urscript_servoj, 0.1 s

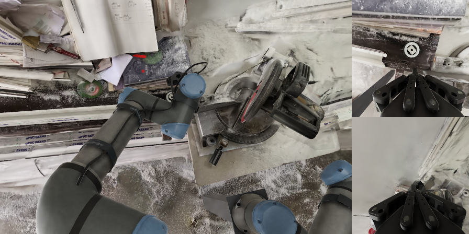R joints -146 -60 -140 -8 144 34, 259 -544 432, 96 3 -28, -22 -53 -82, 0. L joints -123 -118 -101 -49 96 -41, 457 -118 55, 10 6 -99, 12 -99 -5, 1. Camera 168 5 1023, 26 -10 -96, -20 -98 5
servoj([-2.5510, -1.0456, -2.4393, -0.1478, 2.5181, 0.5973]) # right
rq_move(255) # right
servoj([-2.1519, -2.0537, -1.7576, -0.8528, 1.6744, -0.7093]) # left
rq_move(253) # left

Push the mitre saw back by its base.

servoj([-2.2599, -2.0433, -1.8507, -0.7773, 1.7370, -0.7490]) # left
rq_move(254) # left
